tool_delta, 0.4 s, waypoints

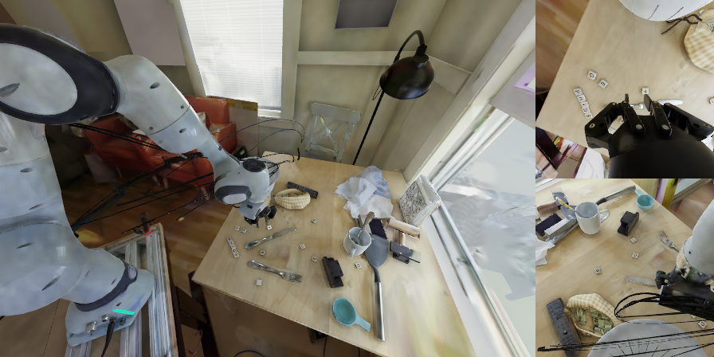R -38 651 412, 2 100 3, 95 -3 30, 39. Camera 709, -1 68 73, 100 2 0

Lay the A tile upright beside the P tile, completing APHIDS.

R497533536504497507499
